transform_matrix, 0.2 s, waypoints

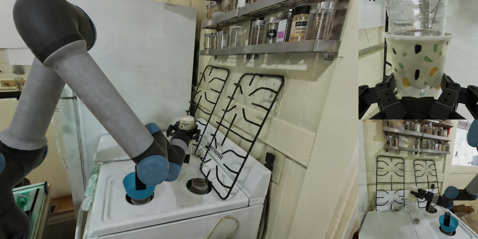R 656 117 196, 66 71 24, -74 67 3, 70. Camera 234 -558 478, 47 83 -31, 88 -48 5
matrix: 0.134 -0.740 0.659 0.656 0.197 0.671 0.714 0.117 -0.971 0.034 0.236 0.196; gripper: 0.070

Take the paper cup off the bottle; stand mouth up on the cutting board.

matrix: 0.128 -0.740 0.660 0.657 0.195 0.671 0.715 0.118 -0.973 0.037 0.230 0.192
